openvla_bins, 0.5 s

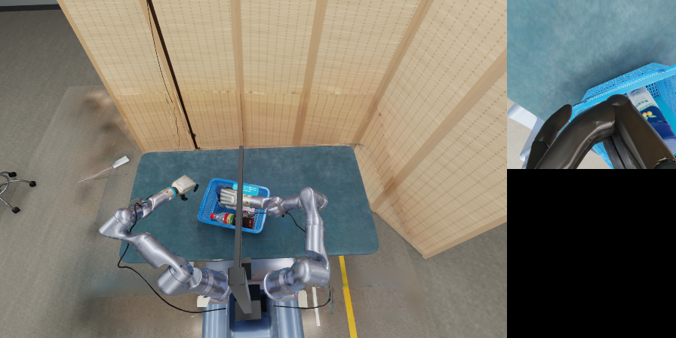R -114 152 1344, 2 42 91, -100 -2 3, 62, tips -37 84 121, -50 136 130, -45 78 79, -57 79 65, -69 78 50. L -326 133 1338, 21 66 72, 63 -65 41, 49, tips 16 88 122, 34 131 138, 36 77 86, 48 79 70, 62 79 57. Camera 1380, -1 -54 -84

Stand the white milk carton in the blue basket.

129 130 130 128 128 128 90 128 128 128 128 128 128 128 128 128 128 128 128 128 128 128 128 128 128 128 128 128 140 128 128 128 128 128 128 128 128 128 128 128 128 128 128 128
